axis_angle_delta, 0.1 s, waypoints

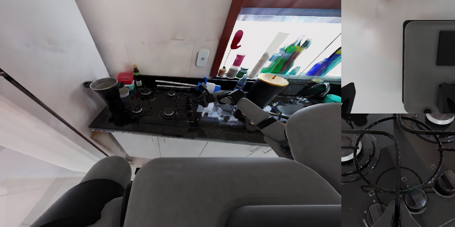R 587 -122 108, 42 70 -58, 86 -52 -1, 5. L 164 265 -324, 18 1 -98, 0 -100 -1, 89. Base. Camera 60 61 527, 70 -2 -72, -1 -100 2

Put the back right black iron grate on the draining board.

right position: -1.0 -3.1 -0.3; rotation: -0.41 -0.03 -0.91 2.7; gripper: 0.0
left position: 0.0 0.0 0.0; rotation: -0.74 0.67 0.04 0.3; gripper: 8.9
base: 0.0 0.0 0.0
